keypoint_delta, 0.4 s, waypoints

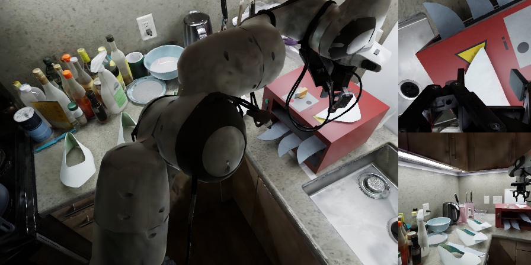R 326 602 552, 0 100 0, -7 0 100, 59. Camera 862, -8 79 61, 99 10 0

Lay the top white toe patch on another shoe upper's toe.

R500550498503500497497499505
